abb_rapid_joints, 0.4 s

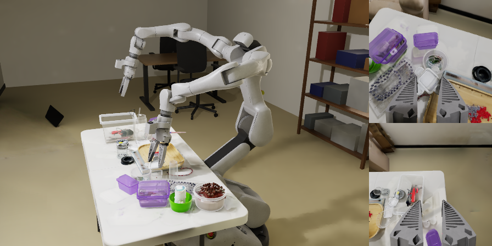R joints 58 -59 -135 -66 112 -67 -1, 609 -485 276, 35 -1 -94, -1 -100 1, 66. L joints -25 45 116 -98 -158 9 63, 577 196 88, 27 10 -96, 34 -94 0, 77. Camera 958 1691 856, -32 -88 -34, -94 34 0
T_ROB_R: MoveAbsJ [57.9,-59.0,-135.2,-66.3,111.7,-67.1,-0.6], vmax, fine, tool0;
T_ROB_R: g_MoveTo 66.4;
T_ROB_L: MoveAbsJ [-24.6,44.8,115.8,-98.1,-157.7,8.8,62.6], vmax, fine, tool0;
T_ROB_L: g_MoveTo 77.0;

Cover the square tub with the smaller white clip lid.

T_ROB_R: MoveAbsJ [59.4,-61.1,-136.4,-66.0,105.4,-67.7,5.6], vmax, fine, tool0;
T_ROB_R: g_MoveTo 72.4;
T_ROB_L: MoveAbsJ [-26.5,43.5,118.3,-99.4,-161.0,2.8,63.4], vmax, fine, tool0;
T_ROB_L: g_MoveTo 71.5;
